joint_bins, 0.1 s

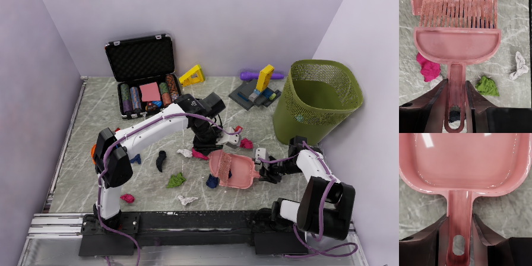R joints -15 70 32 -54 -41 -94, 171 -262 50, 15 64 -75, 98 -21 1, 26. L joints -53 112 107 -69 22 48, 219 -46 174, -14 -43 -89, -97 24 4, 21. Camera -180 9 947, 52 -3 -85, -2 -100 3

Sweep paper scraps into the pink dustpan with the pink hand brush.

133 125 129 127 133 135 0 124 138 141 125 126 125 0
